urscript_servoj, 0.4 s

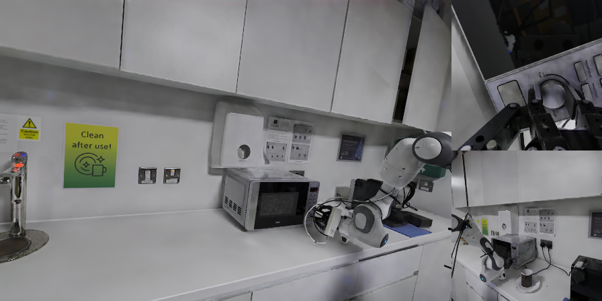R joints 4 12 -14 -144 164 113 -59, 634 -54 89, 100 10 -3, 6 -35 93, 31. Camera -121 960 484, 86 -49 -10, -48 -87 12
servoj([0.0743, 0.2128, -0.2421, -2.5191, 2.8669, 1.9745, -1.0369])
rq_move(166)

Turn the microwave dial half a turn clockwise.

servoj([-0.0232, 0.2082, -0.1513, -2.4930, 2.8377, 2.0320, 0.0009])
rq_move(255)
